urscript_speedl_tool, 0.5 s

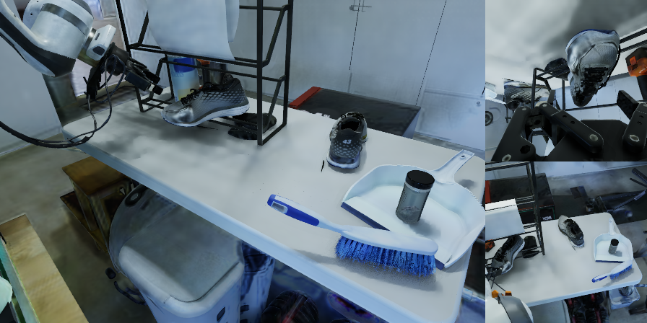R -248 302 887, 73 63 25, -29 -4 96, 88. Camera 476, -1 54 84, 100 3 0

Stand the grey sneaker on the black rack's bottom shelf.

speedl(in_tool([0.001, 0.000, 0.001, 0.00, 0.00, 0.00]), a=5)
rq_move(0)
